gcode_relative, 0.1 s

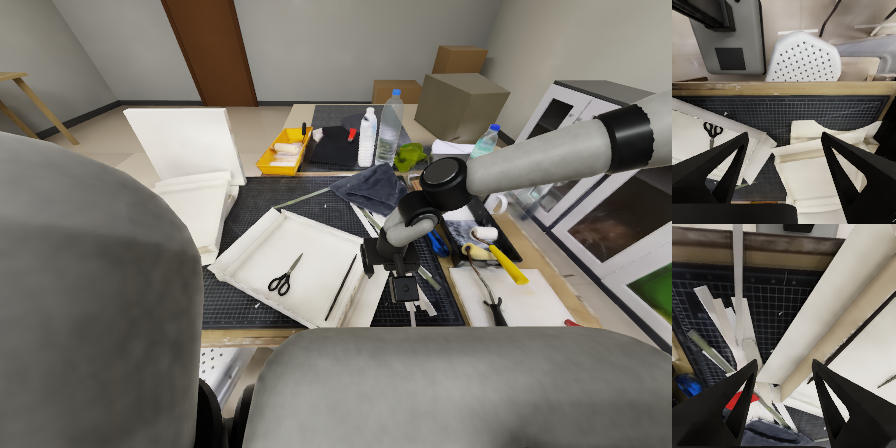R 322 -50 63, -1 0 -100, -7 100 0, 65. L 226 408 155, 1 0 -100, 0 100 0, 89. Base. Camera 64 61 488, 70 0 -71, 0 -100 0

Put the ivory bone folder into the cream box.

T1 G91 G1 X0.3 Y-9.3 Z-0.2 A0.0 B-0.2 C1.2 S66.9
